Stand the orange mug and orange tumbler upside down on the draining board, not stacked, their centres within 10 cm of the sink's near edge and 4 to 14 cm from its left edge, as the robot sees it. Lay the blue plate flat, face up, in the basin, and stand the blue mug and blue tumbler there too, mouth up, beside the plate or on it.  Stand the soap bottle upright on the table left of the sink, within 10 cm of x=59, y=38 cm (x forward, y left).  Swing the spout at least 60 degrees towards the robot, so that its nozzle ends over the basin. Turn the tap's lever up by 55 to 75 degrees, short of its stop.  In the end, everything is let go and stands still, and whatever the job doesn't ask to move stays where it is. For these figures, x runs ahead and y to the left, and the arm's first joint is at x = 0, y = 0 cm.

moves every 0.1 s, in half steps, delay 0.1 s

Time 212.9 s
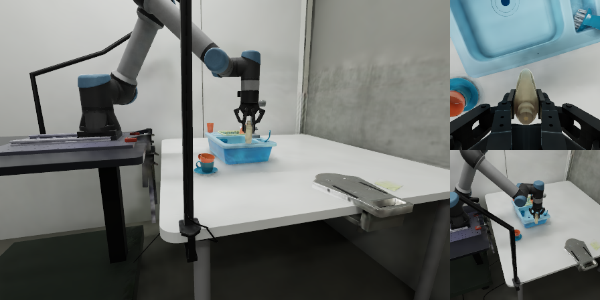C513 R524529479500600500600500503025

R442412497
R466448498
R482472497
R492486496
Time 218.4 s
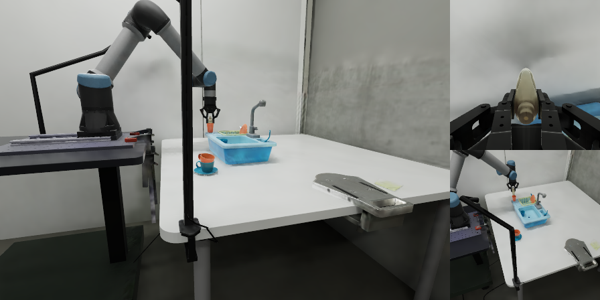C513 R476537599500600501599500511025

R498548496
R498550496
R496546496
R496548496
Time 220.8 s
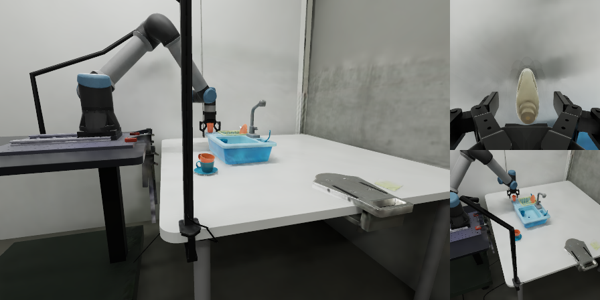C513 R475559598500600500599500511070

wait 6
R500454502
R500408502
R500366502
R500336500
R500320502
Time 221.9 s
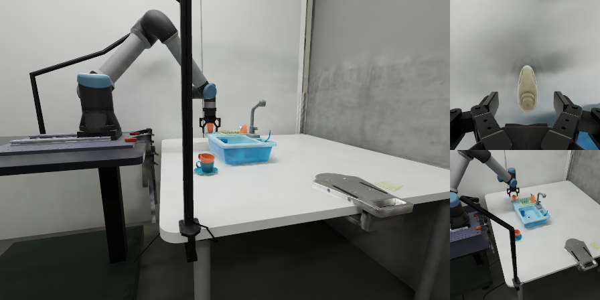C513 R475551598500600500599500511070

R500356502
R500354502
R500348502
R500334502
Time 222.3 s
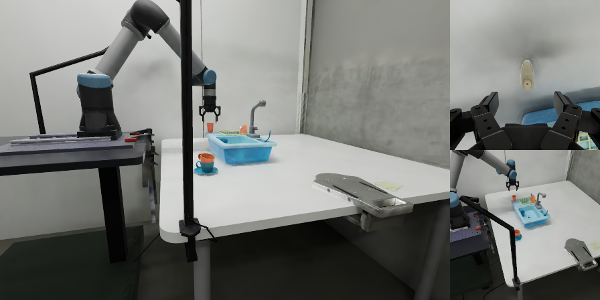C513 R475533598500600500599500511070

R500366502
R500402502
R500440502
R500466502
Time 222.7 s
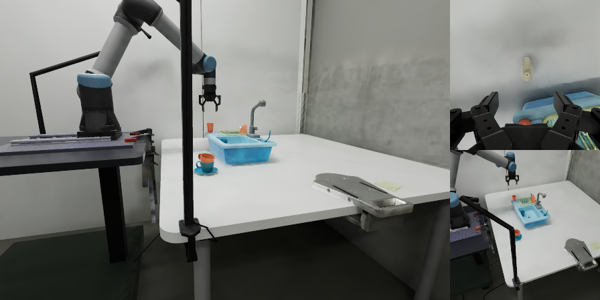C513 R475517598500600500599500511070

R502480502
R502488502
R502492502
R500496502
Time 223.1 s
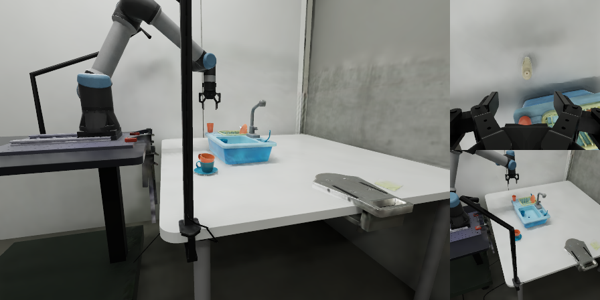C513 R475514598500600500599500511070

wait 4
R498504498
R495512488494502500500
R490522473486504501500
R483534453476506499500
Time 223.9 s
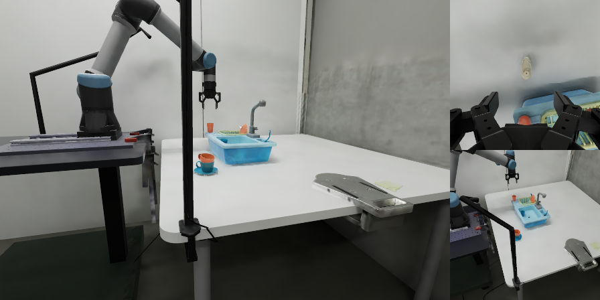C513 R475514598500600500599500511070

R476548429464508500500
R469558408454510499500
R464564388444512497500
R459566370436510496500
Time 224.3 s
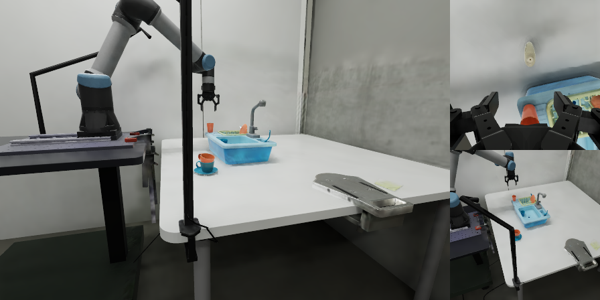C513 R473518591501599487600500508070

R458562356427510492500
R457554344421506488500
R459540338415502483500
R463526336411496479500
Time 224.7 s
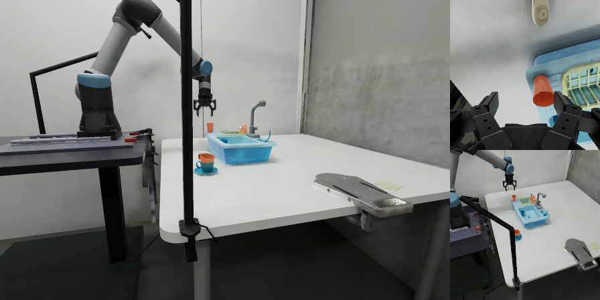C513 R469525574503591460600498504070

R469510340408490475500
R477494347408482471500
R488480362408472467500
R497470382410464465500
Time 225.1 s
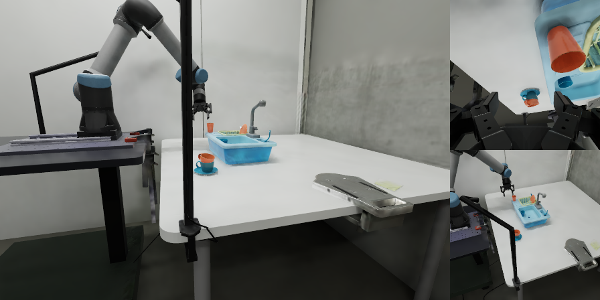C513 R465526555513569429599490508070

R507462407414454465500
R516458433418444465500
R522458463424436466500
R527464490432428468500
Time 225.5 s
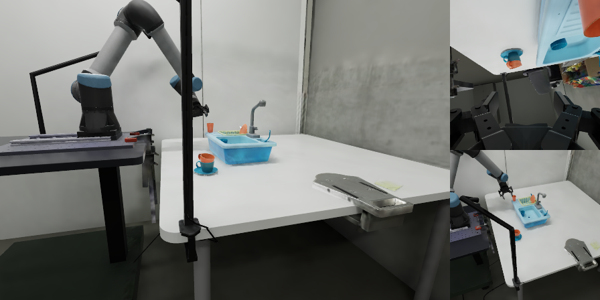C513 R466521543535537414594482530070

R527474518438424473500
R524486541447418477500
R520500561455416483500
R512516575461416488500
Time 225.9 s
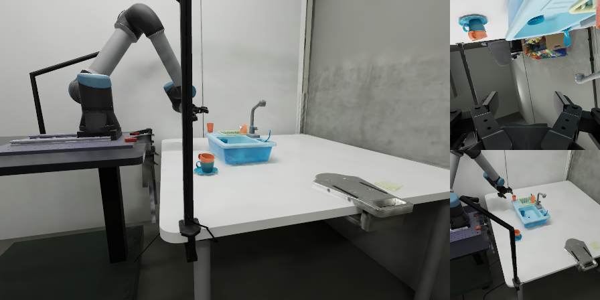C513 R469516543563508423577483561070

R503530586468416496500
R493542593474420499500
R483552593478424505500
R475558590482428509500
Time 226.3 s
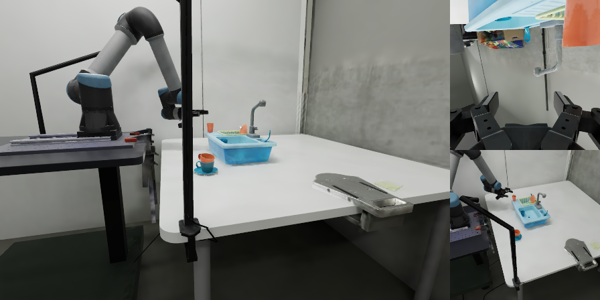C513 R471518553586495449550490586070

R471562582487436511500
R468562572489444513500
R467558560491452513500
R471550548493462512500
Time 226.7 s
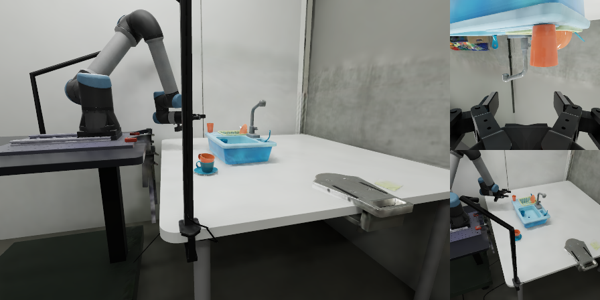C513 R468524563597496475525497597070

R476538533495474510500
R483528519496484506500
R488520509498492504500
R492514502
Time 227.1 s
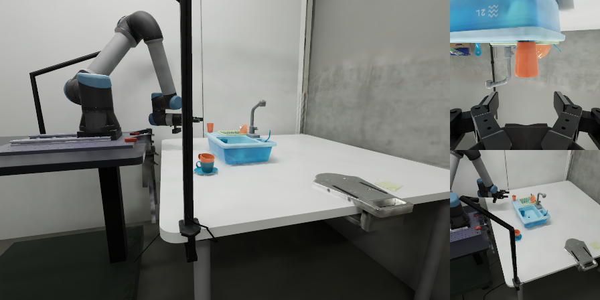C513 R465528568599499487513499599070

R496512498
R496510498
R498508496
R498506498
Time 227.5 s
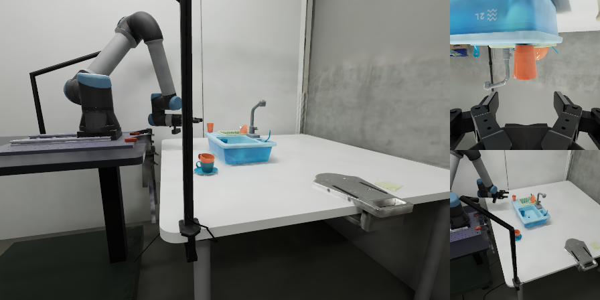C513 R465529569599500488512499599070

hold
hold
hold
hold
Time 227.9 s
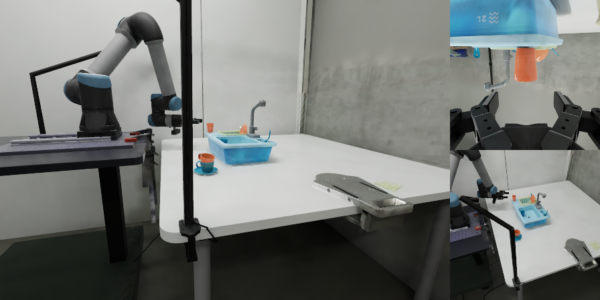C513 R464530569599500488512500599070

hold
R510506499
R518514499
R526522497
R530526496
R534528496
R536530498
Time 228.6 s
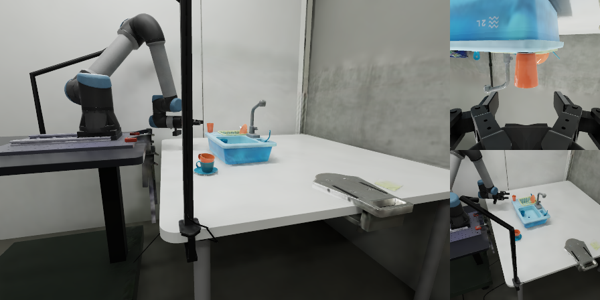C513 R466532568599500488512500599070

R538532498
R536530498
R540528496
R542524496
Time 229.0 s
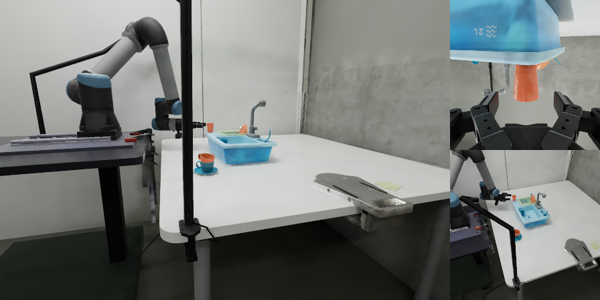C513 R470536568599500488512500599070

R546522495
R542518496
R538512498
R534508498
